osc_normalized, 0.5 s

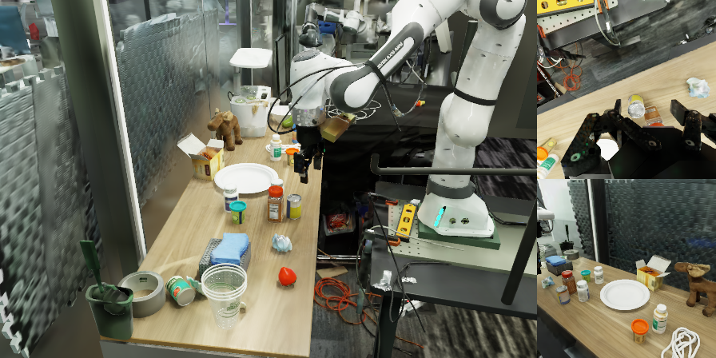R 390 188 159, -8 -5 -100, 27 96 -7, 74. Camera 201 1320 769, 23 -85 -48, -96 -27 0

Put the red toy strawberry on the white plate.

[0.040, 0.320, -0.087, 0.115, 0.152, -0.164, -0.81]
